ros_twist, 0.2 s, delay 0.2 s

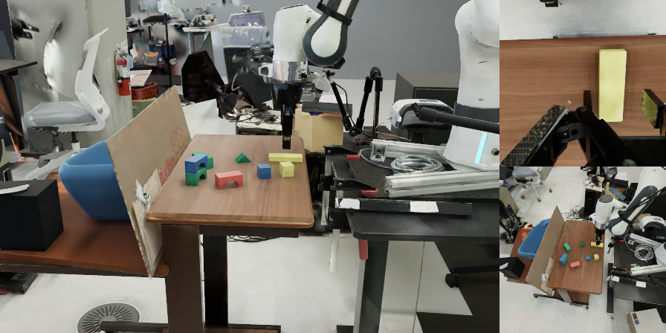R 471 -28 50, 0 -1 -100, -2 100 -1, 54. Camera 463 1219 428, 8 -94 -34, -100 -9 0

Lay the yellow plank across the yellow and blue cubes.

twist: {linear: {x: 0.002, y: 0.000, z: -0.082}, angular: {x: 0.00, y: 0.00, z: 0.00}}
gripper: {position: 0.051}
